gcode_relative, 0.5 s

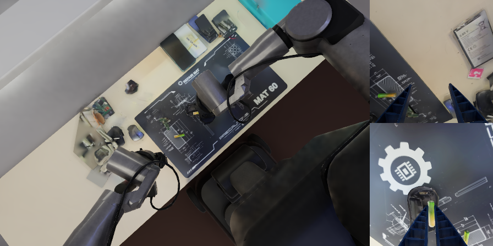R 310 -18 43, 2 4 -100, -87 50 0, 9. L 290 249 82, 0 0 -100, 51 86 0, 57. Camera 246 111 883, 8 -6 -99, -64 -76 -1

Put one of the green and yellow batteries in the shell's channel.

T1 G91 G1 X0.3 Y0.7 Z0.2 A0.1 B0.1 C2.0 S2.0
T2 G91 G1 X0.0 Y0.0 Z0.0 A0.0 B0.0 C0.0 S58.4
